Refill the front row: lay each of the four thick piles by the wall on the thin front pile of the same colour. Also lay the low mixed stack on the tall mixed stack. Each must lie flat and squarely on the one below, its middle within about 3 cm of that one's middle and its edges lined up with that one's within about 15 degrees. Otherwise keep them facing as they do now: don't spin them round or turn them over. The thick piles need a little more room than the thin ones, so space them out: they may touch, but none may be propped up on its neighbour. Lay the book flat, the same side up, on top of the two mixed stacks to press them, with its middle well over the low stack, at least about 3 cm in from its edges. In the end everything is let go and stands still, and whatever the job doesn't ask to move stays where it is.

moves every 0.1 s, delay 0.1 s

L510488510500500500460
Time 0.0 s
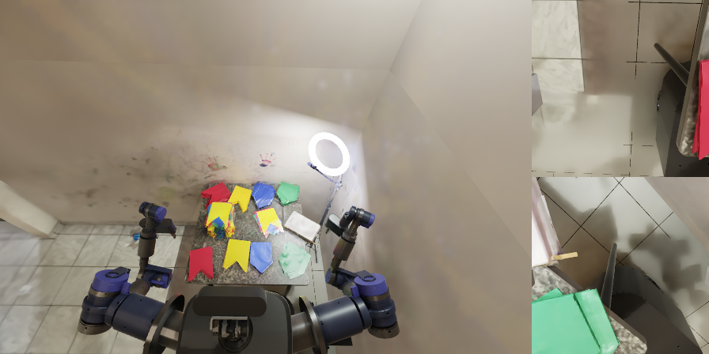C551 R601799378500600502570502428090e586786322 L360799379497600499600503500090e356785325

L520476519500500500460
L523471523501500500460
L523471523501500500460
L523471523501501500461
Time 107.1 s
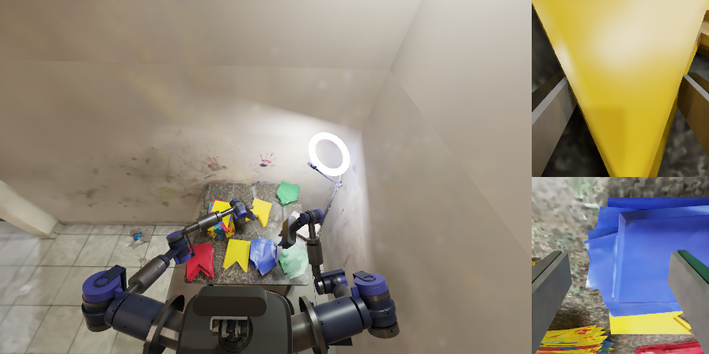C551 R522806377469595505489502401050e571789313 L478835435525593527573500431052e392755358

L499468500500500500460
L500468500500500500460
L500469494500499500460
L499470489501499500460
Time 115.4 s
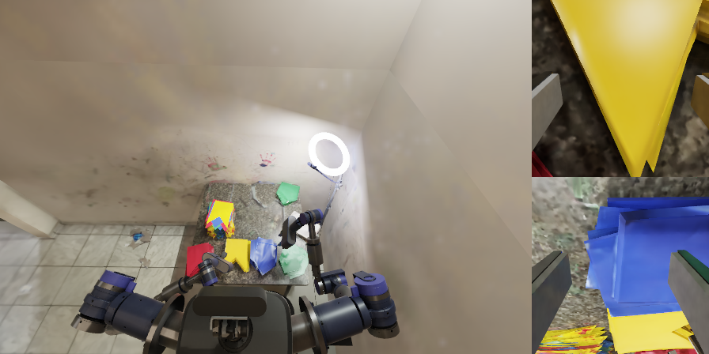C551 R522806377469595505489502401050e571789313 L444829355515593534589502454068e367795289

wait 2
L499483500497500502500
L499466499495499503500
L507464510497499501500
L510470517498500501500
L513472524
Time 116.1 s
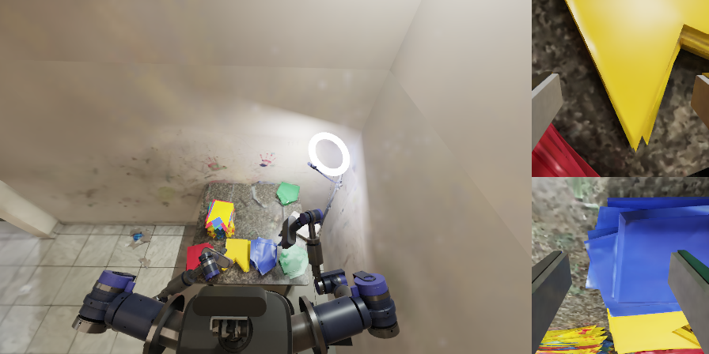C551 R522806377469595505489502401050e571789313 L445818357512595529589503455068e376794297

L515474528
L509485517
L502495504
L500500500
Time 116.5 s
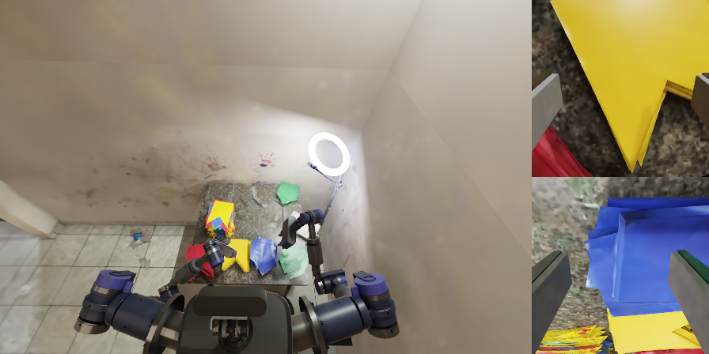C551 R522806377469595505489502401050e571788314 L449810365512595529589503455068e385791307

hold
hold
R505482509499495497460
R510465518499491495460
R513464527501489493469
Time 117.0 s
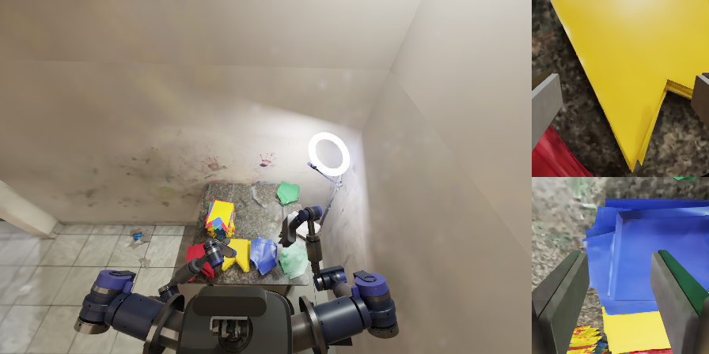C551 R524799380472596501496500400015e571784322 L449810365512595529589503455068e385791307

R515469531501487492485
R516472532501487491500
R517474532502487491500
R509485519501493495500
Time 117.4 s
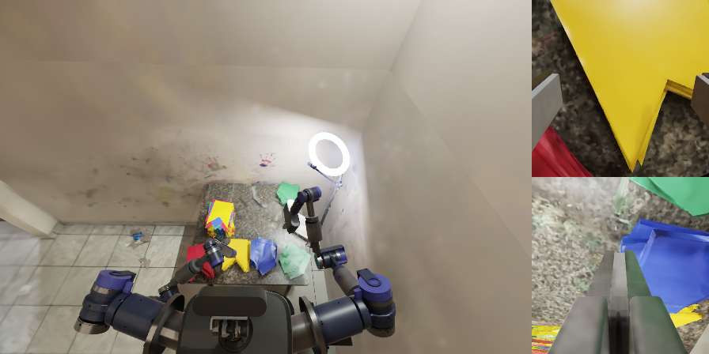C551 R531787393485599498516501401000e572774340 L449810365512595529589503455068e385791307

R502495505
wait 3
R500501502501499500500e501501500
R499503507502497501500e501501500
R497506514503495501500e501501500
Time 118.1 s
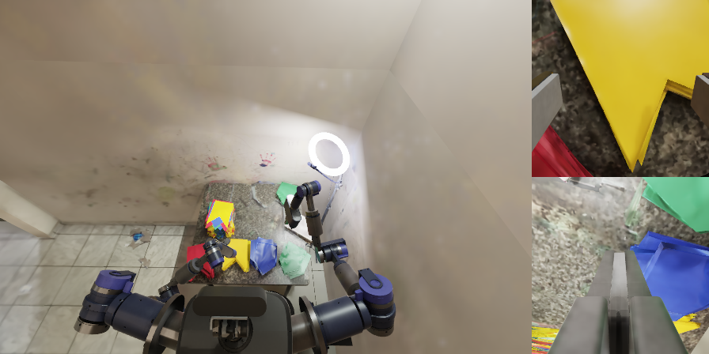C551 R531786396486599499520502402000e573770345 L449810365512595529589503455068e385791307

R495509520505494502500e502500500
R494511527507492502500e502501499
R495513532508490501500e502501500
R496515537510488501500e503501500
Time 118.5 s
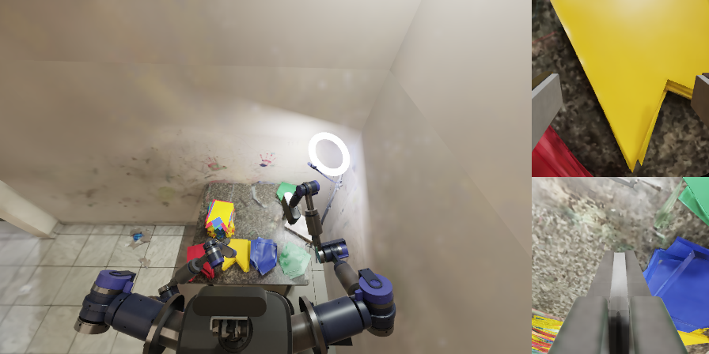C551 R529791407483598507532512406000e574770344 L449810365512595529589503455068e385791307

R496517541512487500500e504501499
R497519544513486499500e504501500
R499519547513484498500e504501500
R502520548514484497500e504501500
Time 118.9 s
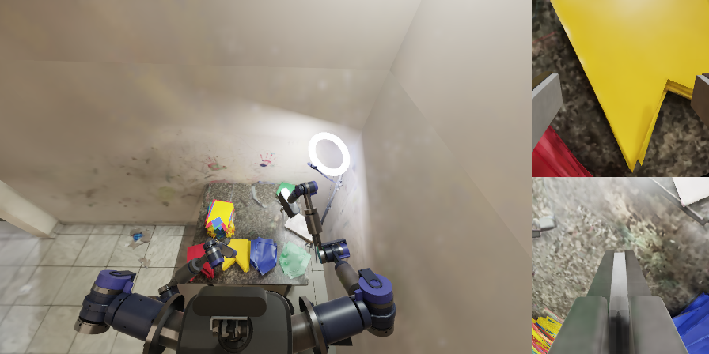C551 R527799427481596522553529420000e576771344 L449810365512595529589503455068e385791307

R504520549516484495500e505502499
R506520549516483493500e505501500
R509520548516483492500e504501500
R511519547516483491500e504501500
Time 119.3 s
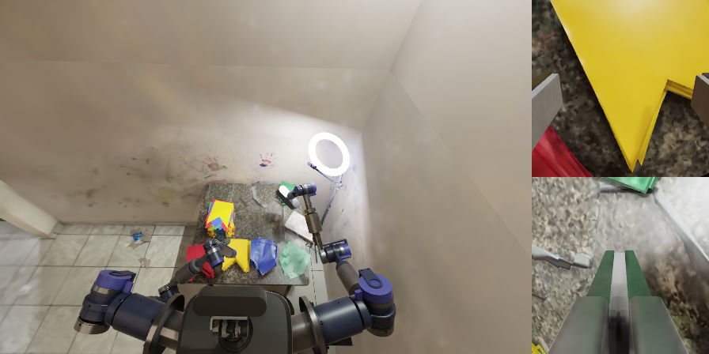C551 R530807449482590541575539447000e578771344 L449810365512595529589503455068e385791307

R512518544515483489500e504500500
R513516542515484488500e505500500
R513514538515485488500e505501499
R514513534514485487500e504502499
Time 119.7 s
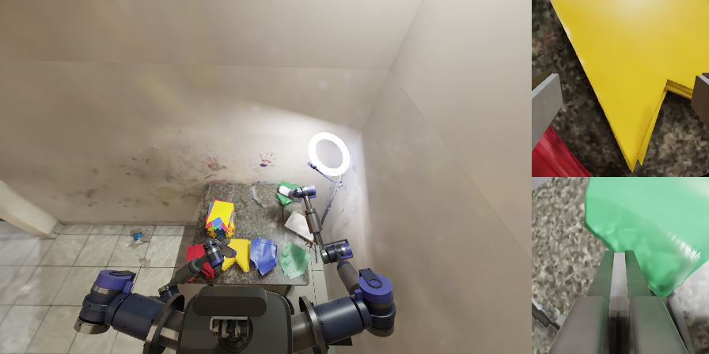C551 R536814467485581557592533477000e579772344 L449810365512595529589503455068e385791307

R515513531513486487500e504501499
R514511527512488487500e504501500
R513509523511489487500e503501500
R511506520509490489500e503500500
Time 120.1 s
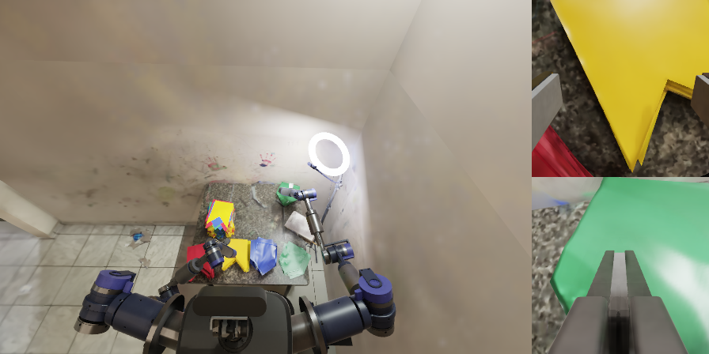C551 R541818478488573567599517499000e581772344 L449810365512595529589503455068e385791307

R510506516507493491500e502500500
R508505512506494492500e502501499
R505503508505495494500e502501499
R503501504503498497500e501501499
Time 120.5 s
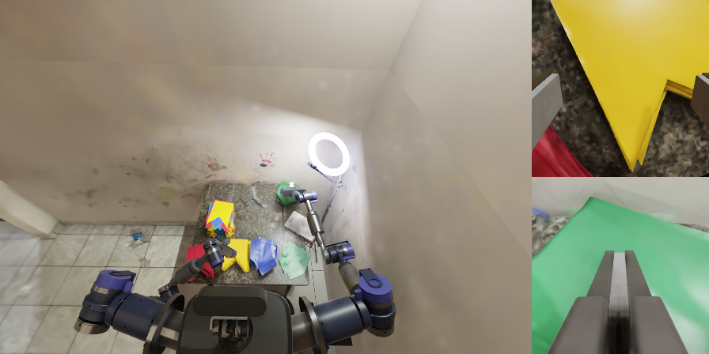C551 R545821485490567574599503511000e582772344 L449810365512595529589503455068e385791307

R501501501e500500500
hold
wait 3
R501502500
R500504500
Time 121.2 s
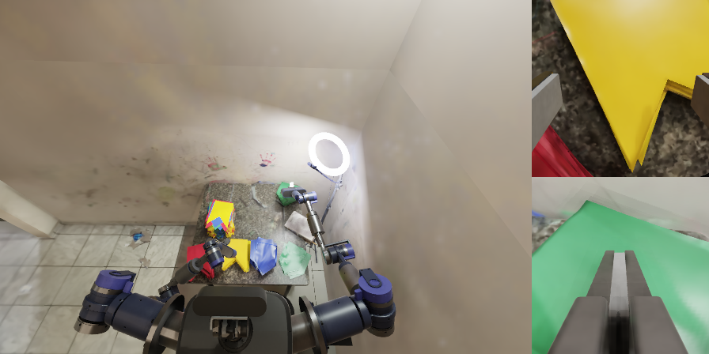C551 R545821485491566575599501512000e582772344 L449810365512595529589503455068e385791307

R500506500
R500506500
R500506500
R500506500
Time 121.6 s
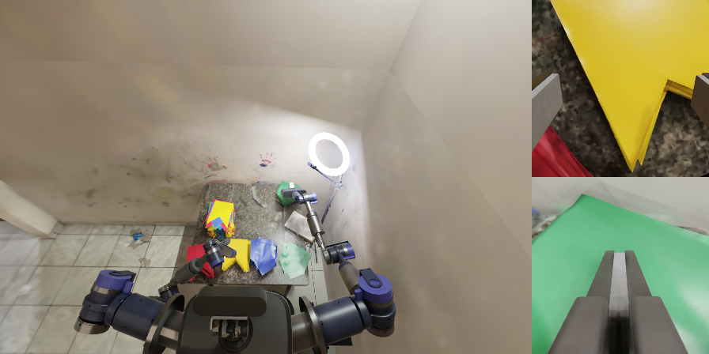C551 R546823485491566575599500512000e582772343 L449810365512595529589503455068e385791307

R500506500
R500506500
R500506500
R500506500
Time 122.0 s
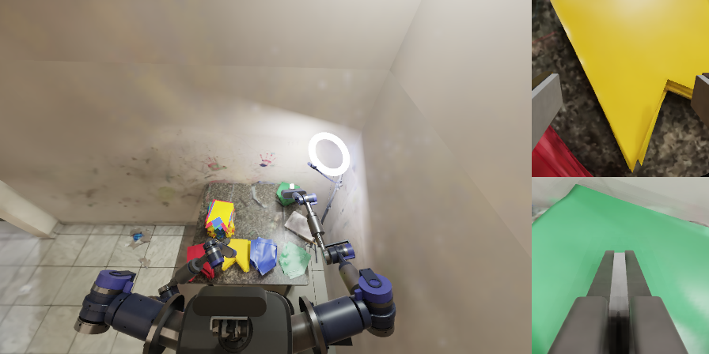C551 R547827486491566575599500511000e582772343 L449810365512595529589503455068e385791307

R500504500
R500503500
R500504500
R500504500
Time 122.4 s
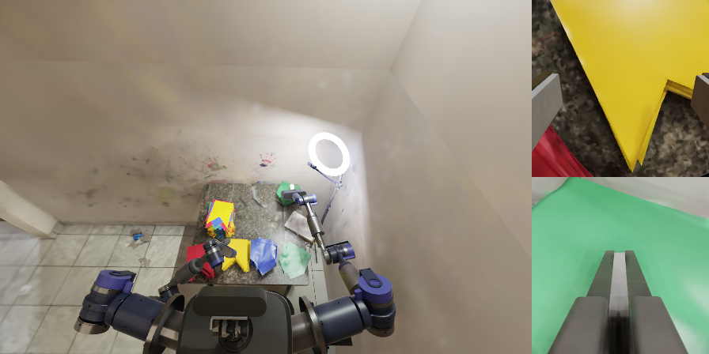C551 R547828486491566575599500511000e582772344 L449810365512595529589503455068e385791307

R500504500
R500504500
R500503499
R500502500
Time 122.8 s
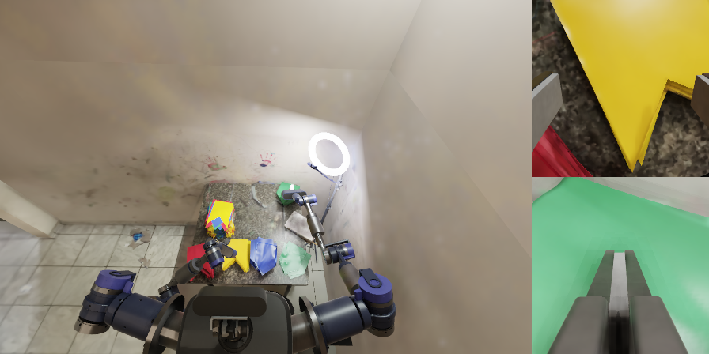C551 R547829486492565575599500511000e582772344 L449810365512595529589503455068e385791307

R500503500
R500503499
R500503499
R500504500
